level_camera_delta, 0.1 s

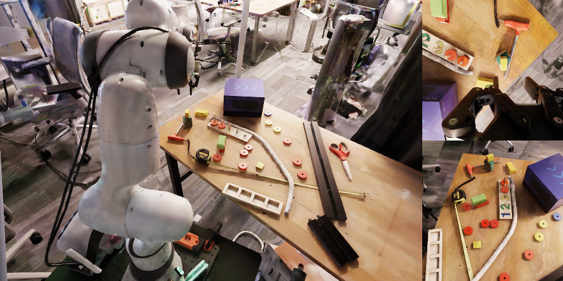R -120 594 950, 0 100 0, -100 0 7, 45. Camera 781, -1 68 73, 100 1 0

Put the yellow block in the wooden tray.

R501509498500500500490
